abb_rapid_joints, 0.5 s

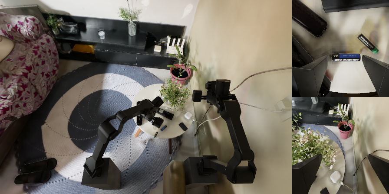R joints 0 70 74 -44 1 1, 353 -313 271, 76 -1 -65, -2 -100 0, 86. L joints -47 123 92 -51 -2 -12, 305 -6 17, 13 -9 -99, -57 -82 0, 61. Camera -139 42 959, 56 -2 -83, -1 -100 2
T_ROB_R: MoveAbsJ [0.1,69.9,73.6,-43.9,0.9,0.7], vmax, fine, tool0;
T_ROB_R: g_MoveTo 86.0;
T_ROB_L: MoveAbsJ [-46.7,122.7,92.1,-50.5,-2.0,-12.0], vmax, fine, tool0;
T_ROB_L: g_MoveTo 60.9;

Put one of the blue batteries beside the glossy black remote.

T_ROB_L: MoveAbsJ [-46.8,123.1,91.7,-49.6,-1.8,-12.0], vmax, fine, tool0;
T_ROB_L: g_MoveTo 43.6;
